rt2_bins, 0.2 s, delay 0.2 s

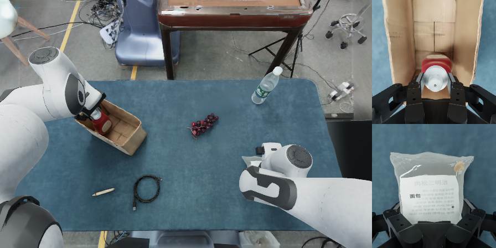R 398 -317 24, 0 1 -100, 5 -100 -1, 85. L 575 369 171, 0 5 -100, -90 43 2, 36. Camera 252 -17 883, 39 2 -92, 6 -100 0

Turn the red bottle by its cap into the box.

0 128 128 128 128 129 128 55 128 128 127 129 129 128 50
